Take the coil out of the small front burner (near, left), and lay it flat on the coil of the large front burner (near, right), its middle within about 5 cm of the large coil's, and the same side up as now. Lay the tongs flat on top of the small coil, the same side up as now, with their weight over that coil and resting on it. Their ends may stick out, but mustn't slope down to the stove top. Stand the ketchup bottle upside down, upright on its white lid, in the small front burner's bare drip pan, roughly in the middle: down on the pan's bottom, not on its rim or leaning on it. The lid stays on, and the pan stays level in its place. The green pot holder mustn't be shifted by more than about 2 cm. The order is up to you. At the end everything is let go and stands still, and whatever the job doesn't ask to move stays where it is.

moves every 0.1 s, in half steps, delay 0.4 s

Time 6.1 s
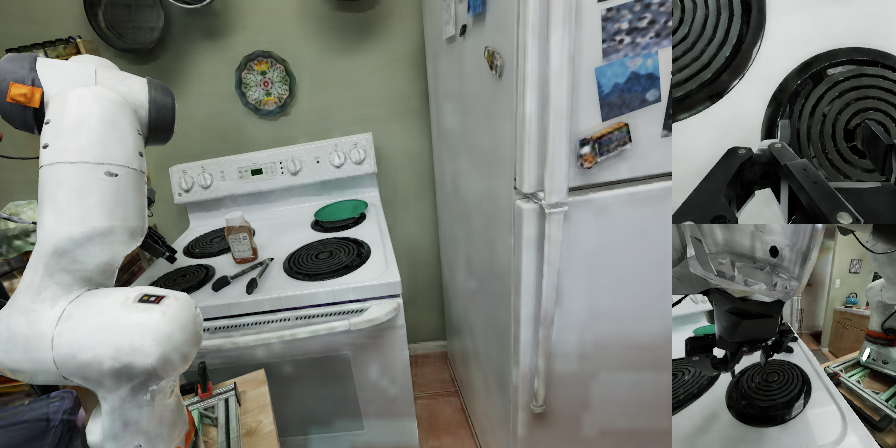C522 R368603478547586518540498408056e414497387

R497522496507502503500
R497518496507502503500
R499514496505502503500
R499510496505502503500
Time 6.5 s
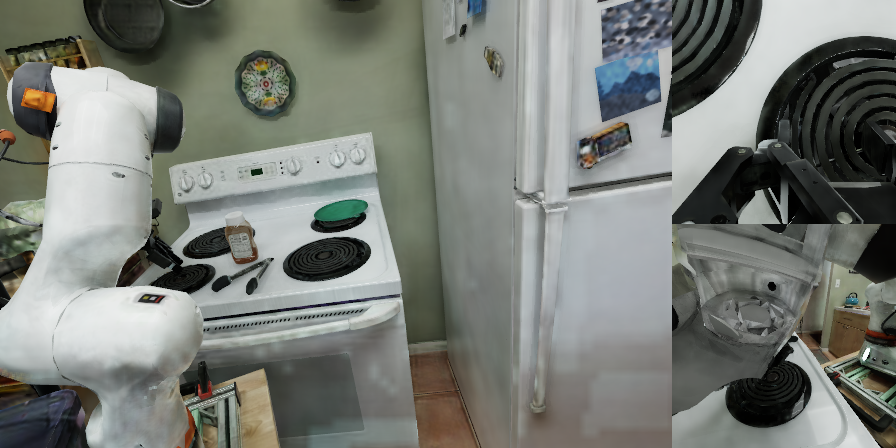C522 R370612478547587517540497408056e415500391

R499510496505502503500
R499508496505502503500
R499508496505502503500
R501506496505502503500
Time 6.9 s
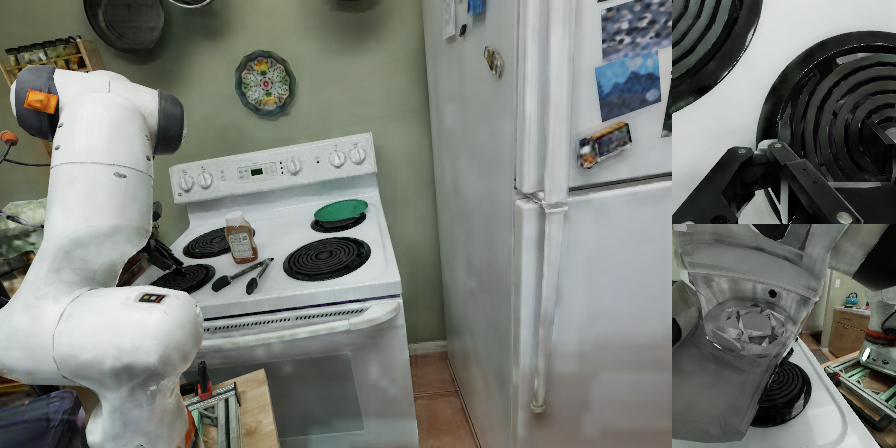C522 R370613478547586518540497408056e415501391

R501502496
hold
hold
hold
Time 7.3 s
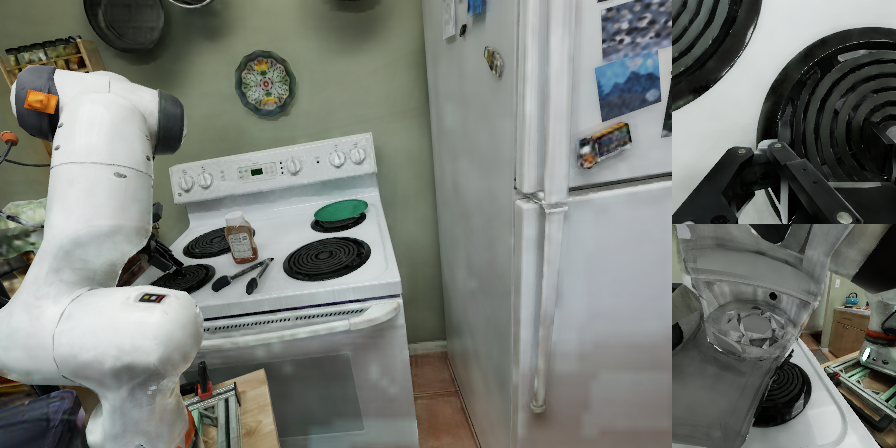C522 R369614478546587518539498408057e415501391

hold
hold
hold
hold
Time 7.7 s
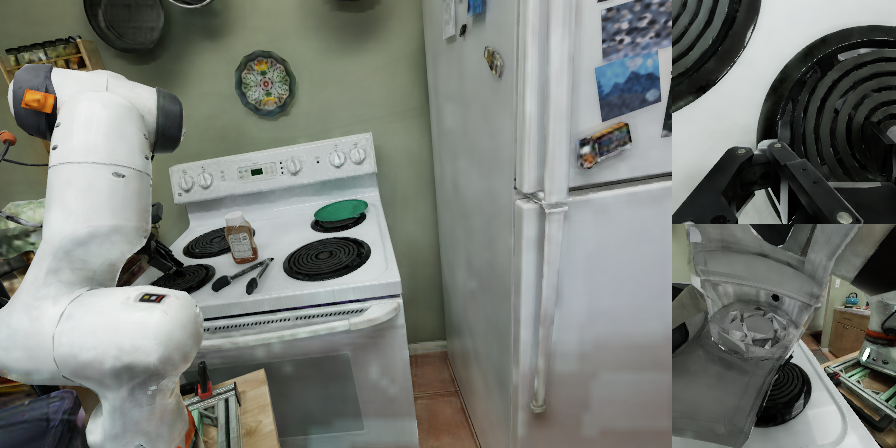C522 R369615478546587519539500408057e415500391

hold
R502500498500502498460
R502500498500502500460
R500500498500502500460
R500500500500502500460
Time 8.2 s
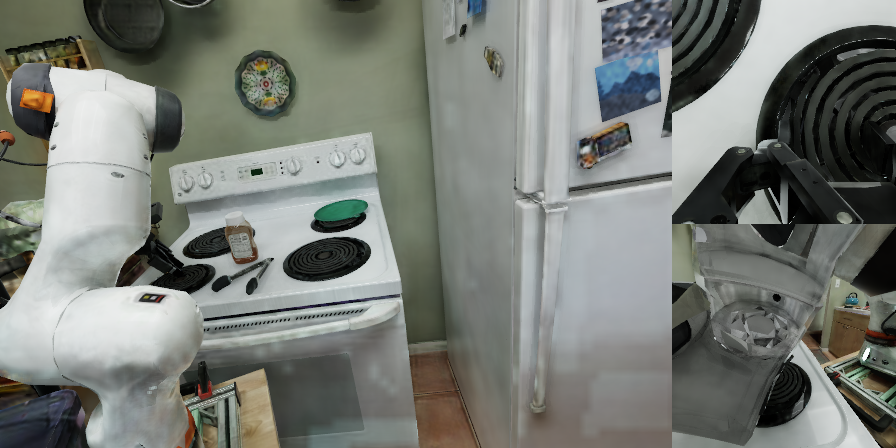C522 R369614478546587520539500408057e415500390

R500500500500502500460
hold
hold
hold
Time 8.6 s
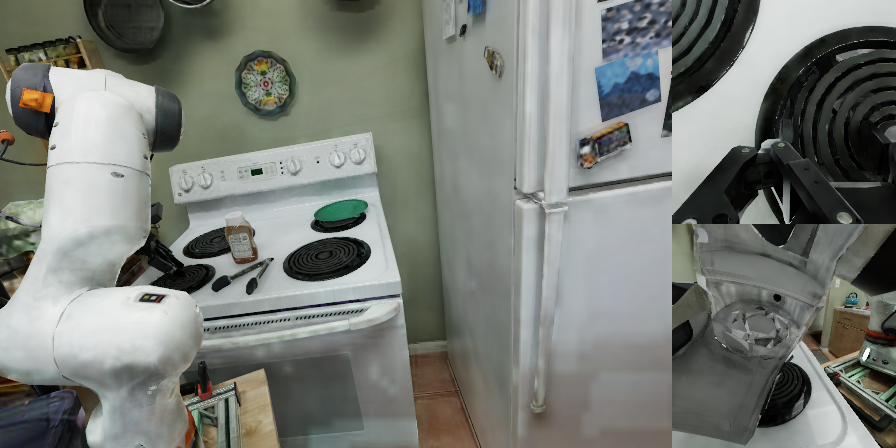C522 R369614477546587520539500408053e415500390

R500498500498502500490
R500496500496502501490
R500492500490500504490
R502488500485500504490
R499484496479500505490
R499480492475500508490
R495480483475500506490
R494480473477498506490
R490480461480498503490
R486480450482498501490
